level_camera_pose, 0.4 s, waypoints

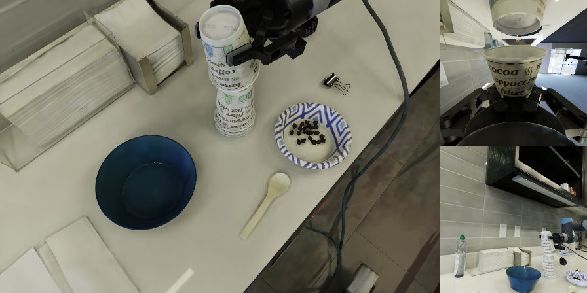R -8 308 321, -79 -3 -62, 62 0 -79, 63. Camera 548, -1 89 45, 100 2 0
R498577330421497438562500421063

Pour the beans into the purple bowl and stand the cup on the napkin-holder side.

R499584331421494439562500421063
